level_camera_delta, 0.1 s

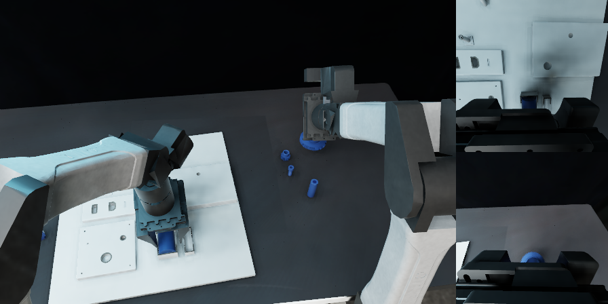R 204 643 604, -2 68 73, 100 -1 3, 30. L -115 670 346, 0 99 16, 98 -3 17, 44. Camera 707, 0 76 65, 100 0 0

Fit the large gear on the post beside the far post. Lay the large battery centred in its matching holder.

R453460496504492502471 L494480511506499504500
